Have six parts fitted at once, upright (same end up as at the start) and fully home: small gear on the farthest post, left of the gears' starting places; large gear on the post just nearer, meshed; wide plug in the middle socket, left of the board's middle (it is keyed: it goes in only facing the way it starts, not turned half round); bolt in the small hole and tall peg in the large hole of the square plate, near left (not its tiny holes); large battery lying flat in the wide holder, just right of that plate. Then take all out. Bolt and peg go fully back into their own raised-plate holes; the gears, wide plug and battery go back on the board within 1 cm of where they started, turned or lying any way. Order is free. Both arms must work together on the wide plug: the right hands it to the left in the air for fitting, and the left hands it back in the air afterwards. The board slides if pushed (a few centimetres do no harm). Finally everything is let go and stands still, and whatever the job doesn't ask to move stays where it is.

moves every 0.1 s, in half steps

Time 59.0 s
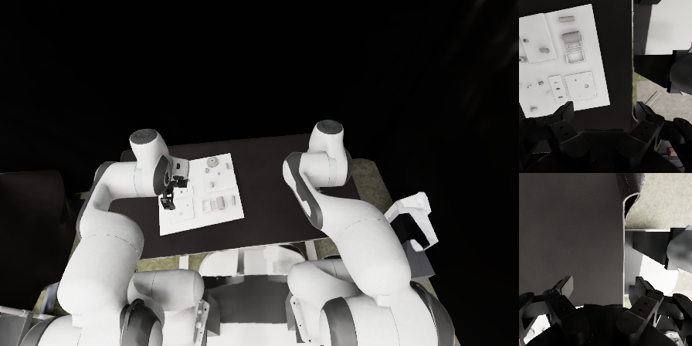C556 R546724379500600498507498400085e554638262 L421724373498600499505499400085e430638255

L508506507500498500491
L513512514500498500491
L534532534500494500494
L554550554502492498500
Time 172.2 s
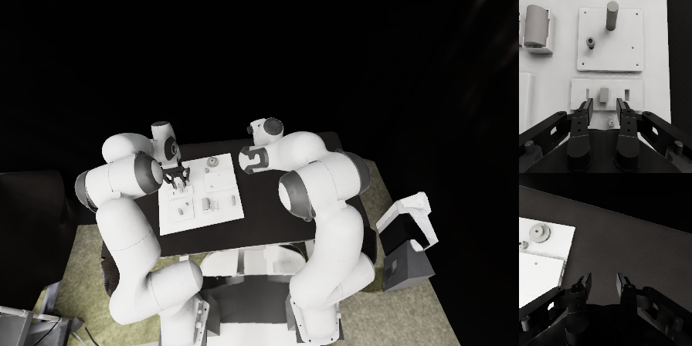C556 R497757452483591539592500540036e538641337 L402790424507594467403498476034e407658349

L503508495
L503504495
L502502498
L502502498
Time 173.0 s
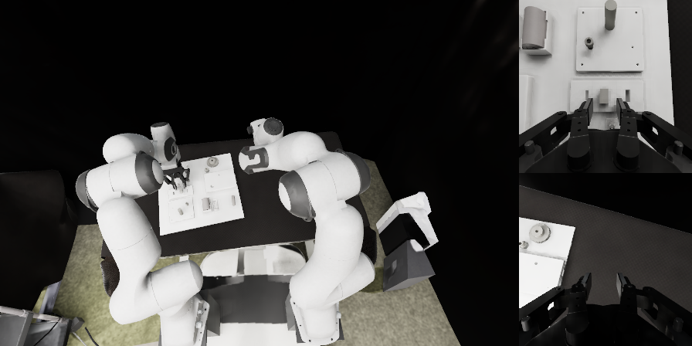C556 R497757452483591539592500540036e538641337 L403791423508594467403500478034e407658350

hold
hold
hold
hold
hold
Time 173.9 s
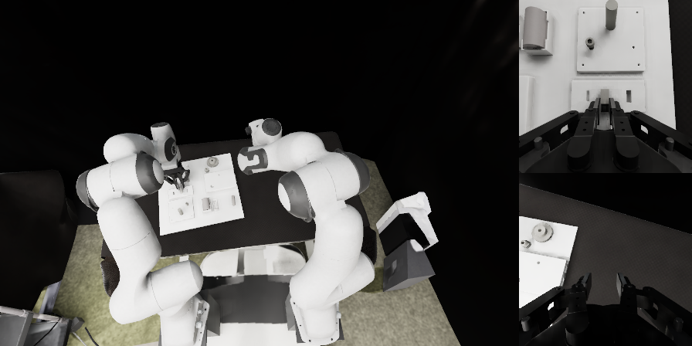C556 R493757450483591539591500542036e537641337 L403791423508594467403501478012e407658350

R402496423503490503500 L500498498500500500488
R386492404505488503500 L500498498500500500489
R379488391507486505500 L500488498500500500489
R377484383507486505500 L500476498500500500489
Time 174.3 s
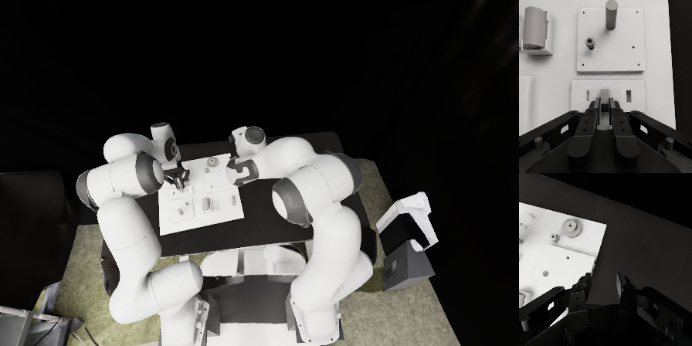C556 R475758440479590538587500549036e533640334 L403791423508594467403501478011e407658350

R383480384508486507500 L500462498
R388480385508488507500 L500448498
R392480388508488507500 L505426497498498500490
R393480390508488507500 L511410496496496499490
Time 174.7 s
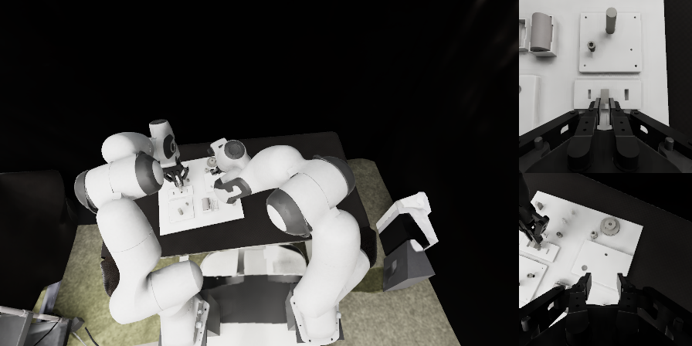C556 R455756424475589538583500556036e528639329 L403786424508594468403501477012e408656347

R398484397508488507500 L543402489487482495490
R402488406508488507500 L574402484479468490490
R425506436505492505500 L603420484471454488490
R441524463503496505500 L619438485467446487490
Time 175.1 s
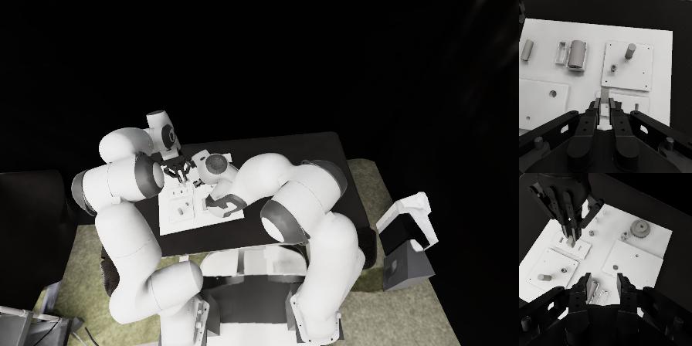C556 R440756411471588538578499562036e524639325 L413773422519591462407504463012e411651344

R465532491503500505500 L614460490467448489490
R478534511503502505500 L601474493467452491490
R487524515 L573484497474462493490
R488512511 L549490502478472494490
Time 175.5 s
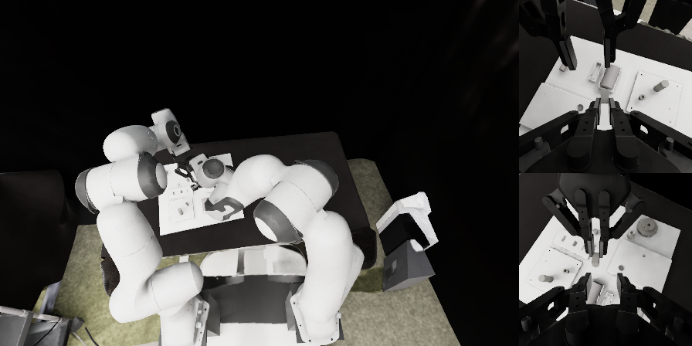C556 R437761411471588538578499562036e521641327 L427768419532585457418503443012e412651344

R489502504 L528494504485482497490
R490496500 L513496505487490499490
R491494498 L509496506489494498490
R491496498 L508496509492494500490
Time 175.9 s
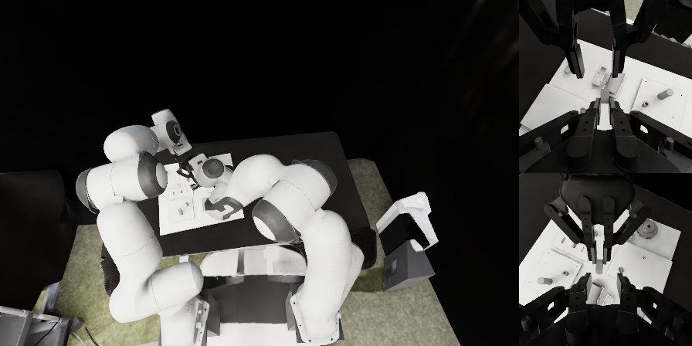C556 R436761412470587539579499562036e520642327 L429768419535583457420502440012e412652345

R493498497 L506496509492494500490
R497500497 L506496509492496500490
L506498509494498499490
R502502498 L504500507
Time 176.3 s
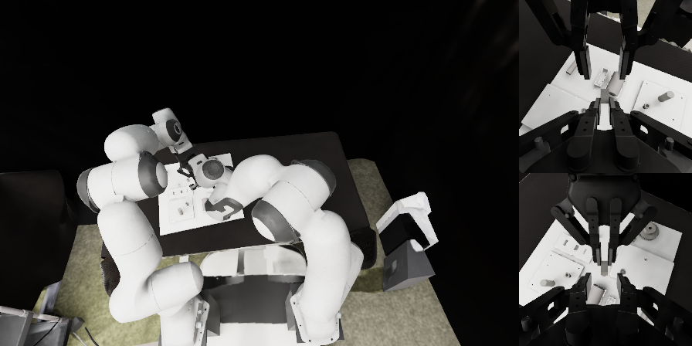C556 R435760412469587539579500562036e520642327 L430768420536582455421501438012e412653346

R504502499 L501502504
R503502497
R503500497 L495500497
L495498497
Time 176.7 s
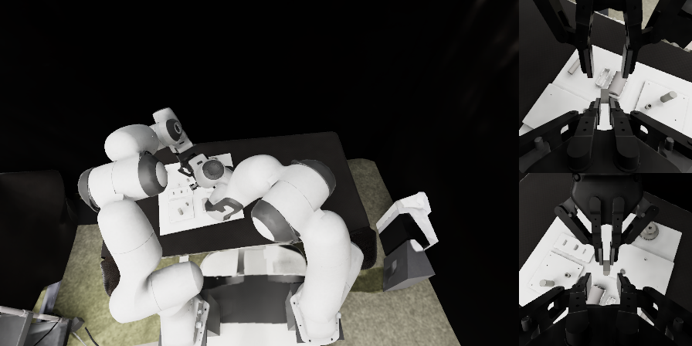C556 R436761412469587539579500562036e520642327 L430768421537581454422501438012e412654347

L495498497
L497498497
L497498497
L497498497
L497498497
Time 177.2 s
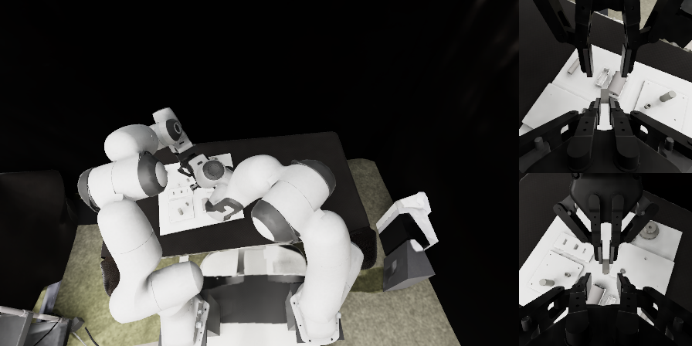C556 R436761411469587539579500562036e520642327 L430768420536581454421500438012e411654347

L497498497
L497498497
L499498496
hold
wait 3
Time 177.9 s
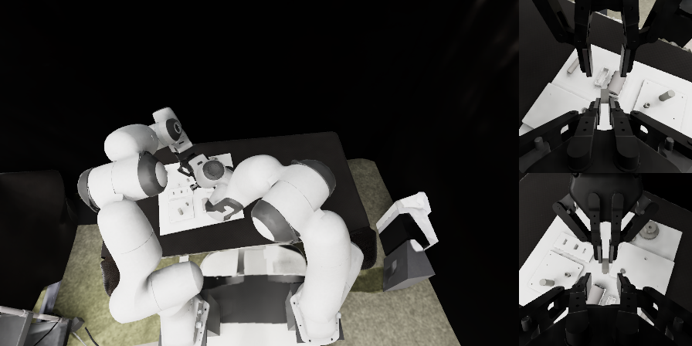C556 R436761411469587539579500562036e520642327 L430768420536581454421500438012e411654347

hold
hold
hold
hold
hold
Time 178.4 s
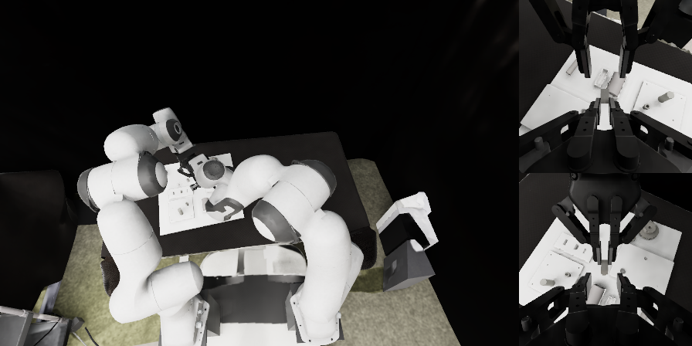C556 R436760411469587539579500562036e520642327 L430768420536581454421500439012e412653346

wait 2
R497510505
R495516507
R490528512
R487538515
R484542520
R480542523
